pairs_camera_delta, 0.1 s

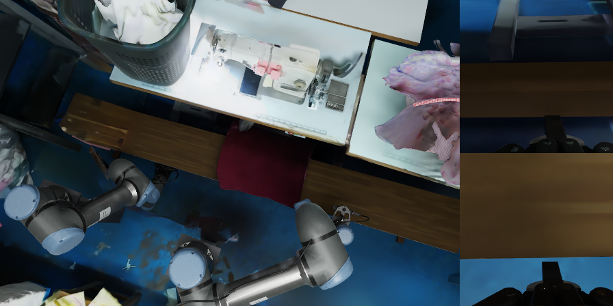R 494 321 1717, 14 -3 99, 95 28 -13, 0. L -335 24 2060, 23 -66 71, 96 27 -5, 0. Camera 2155, 0 -20 -98

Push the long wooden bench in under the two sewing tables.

R: rotation rx=+0.1 ry=+0.0 rz=+0.0 | L: position x=+0 y=+0 z=-1
